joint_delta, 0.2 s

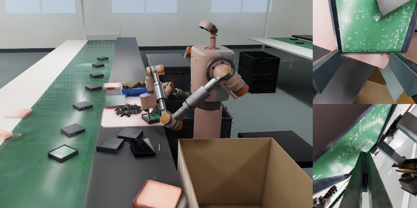R joints 104 -86 -118 -114 34 61 -143, 366 18 44, 53 75 -40, -26 59 76, 0. L joints -135 -96 150 -105 -54 123 -21, 361 89 51, -12 -6 -99, -91 -39 14, 68. Camera 524 1712 729, -10 -93 -34, -99 11 0

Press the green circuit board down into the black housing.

R499500500500500498500500 L500500500500500500500499
